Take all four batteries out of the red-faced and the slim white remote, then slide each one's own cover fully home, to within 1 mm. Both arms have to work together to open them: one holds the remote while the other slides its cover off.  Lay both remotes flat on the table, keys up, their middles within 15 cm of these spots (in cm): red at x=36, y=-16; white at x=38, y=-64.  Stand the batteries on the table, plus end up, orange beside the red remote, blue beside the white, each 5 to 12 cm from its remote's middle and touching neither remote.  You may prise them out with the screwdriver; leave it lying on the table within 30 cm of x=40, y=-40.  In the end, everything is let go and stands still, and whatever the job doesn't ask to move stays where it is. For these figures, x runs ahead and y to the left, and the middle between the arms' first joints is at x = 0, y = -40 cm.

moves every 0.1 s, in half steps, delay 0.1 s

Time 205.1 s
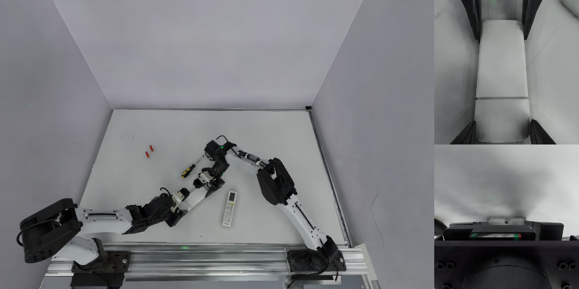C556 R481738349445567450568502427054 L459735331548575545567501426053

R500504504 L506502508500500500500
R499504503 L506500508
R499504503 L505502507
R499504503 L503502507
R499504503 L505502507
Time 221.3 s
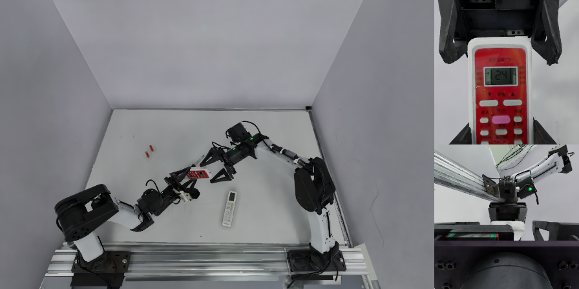C556 R489691348417525451457415531085 L472698353567498574538587468054

R570502520498500496500 L495508504493498499490
R571516533504506494500 L485528511480492500490
R566532537508510492500 L475546517466486502490
R561546526512514488500 L463560525455478502490
R557550517516518487500 L452566529448474500490
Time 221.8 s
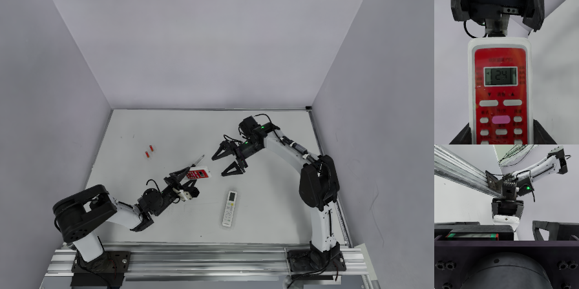C556 R501689355415529456457414526085 L470700354564505576541582461054

R565548499515518485500 L446570532444470502490
R565532494521520487500 L442570531442468501490
R567524493523520488500 L442566531444468500490
R569530492520522485500 L443560529443468498490
R567538493517522484500 L444560526443468498490
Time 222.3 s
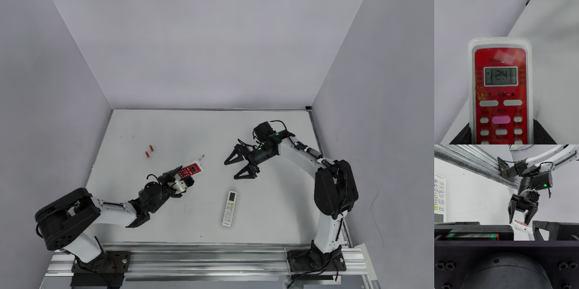C556 R513695352414540469453415522085 L461708360551526582551568447054

R567544493515522485500 L443560524444468500490
R566546491513522486500 L444558522444468500490
R568544491513522486500 L443558520444468500490
R565542490515522485500 L444556515443470498490
R565540490515522485500 L445552513442470496490
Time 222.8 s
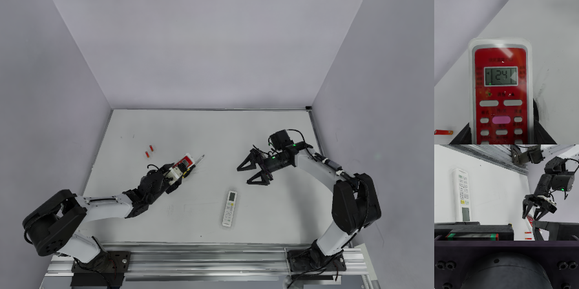C556 R526700349414549484448417520085 L452713366536548580564549441054

R567542489515522485500 L447550509442472496490
R567544489515522485500 L449548509444474496490
R569548488515522485500 L450548506442474496490
R566548487515522485500 L451554503439474495490
R565548485515522485500 L452560501438474496490
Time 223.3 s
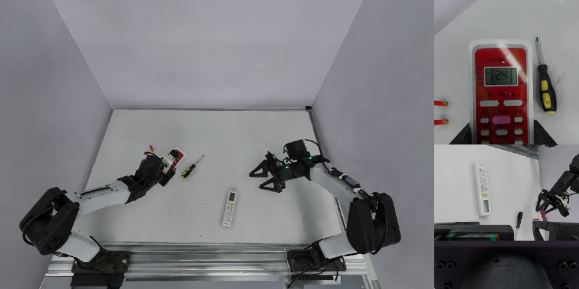C556 R538705345418557500444419520086 L442715372526566571578530444054

R565548485517520484500 L451570497436474497490
R565546483515520485500 L450572495435476500490
R564546481514520487500 L450568495436476497490
R559546481512518488500 L455560502440476497490
R555546481511516489500 L458554503444476496490
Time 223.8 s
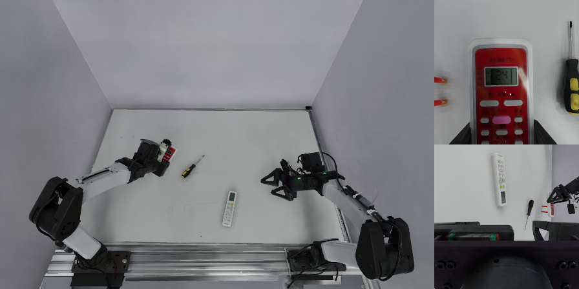C556 R550709341423561516442421520086 L434720378517582554588512454054

R542540486507512491500 L466552506453480496490
R531536491505510491500 L472552510461484495490
R519530494502506495500 L479554507472488497490
R511526495 L486556508480494498490
R509524496 L493558499484498498490
